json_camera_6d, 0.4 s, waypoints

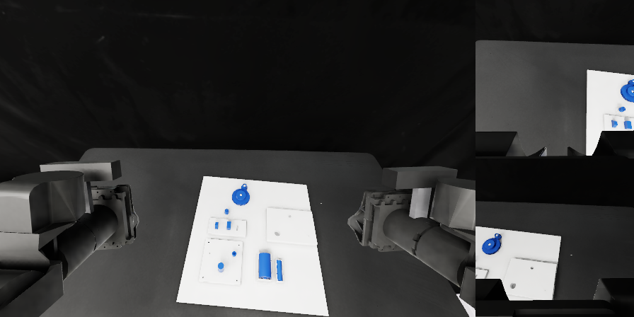R 255 136 419, -8 -17 98, 100 -3 8, 31. L -223 130 407, -7 -14 99, 100 -3 7, 25. Camera 632, 4 -63 -77
{"right": {"position": [0.255, 0.136, 0.419], "rotation": [-0.014, -0.986, -0.168, 0.997, -0.027, 0.079], "gripper": 0.031}, "left": {"position": [-0.223, 0.130, 0.407], "rotation": [-0.024, -0.989, -0.144, 0.997, -0.034, 0.069], "gripper": 0.025}}

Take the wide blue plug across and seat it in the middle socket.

{"right": {"position": [0.255, 0.136, 0.419], "rotation": [-0.013, -0.985, -0.169, 0.997, -0.026, 0.078], "gripper": 0.030}, "left": {"position": [-0.240, 0.133, 0.390], "rotation": [0.012, -0.983, -0.183, 0.998, 0.001, 0.062], "gripper": 0.026}}
